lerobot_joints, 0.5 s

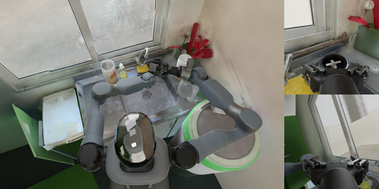R joints -141 -23 108 96 108 -7 -49, 508 -71 334, 20 98 5, 93 -17 -32, 103. L joints 156 88 -104 -60 -109 3 -37, 768 -167 37, 84 -31 -45, -34 -94 0, 103. Camera -103 -16 1119, 47 -1 -88, -2 -100 1
{"right_j1.pos": -140.5, "right_j2.pos": -23.4, "right_j3.pos": 108.2, "right_j4.pos": 96.5, "right_j5.pos": 107.5, "right_j6.pos": -7.3, "right_j7.pos": -48.8, "right_grip.pos": 100, "left_j1.pos": 156.0, "left_j2.pos": 88.3, "left_j3.pos": -103.7, "left_j4.pos": -60.4, "left_j5.pos": -109.1, "left_j6.pos": 3.1, "left_j7.pos": -37.3, "left_grip.pos": 100}

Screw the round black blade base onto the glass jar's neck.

{"right_j1.pos": -140.5, "right_j2.pos": -23.4, "right_j3.pos": 108.2, "right_j4.pos": 96.5, "right_j5.pos": 107.5, "right_j6.pos": -7.3, "right_j7.pos": -48.8, "right_grip.pos": 100, "left_j1.pos": 156.3, "left_j2.pos": 89.4, "left_j3.pos": -103.5, "left_j4.pos": -57.2, "left_j5.pos": -109.0, "left_j6.pos": 3.5, "left_j7.pos": -35.6, "left_grip.pos": 97}
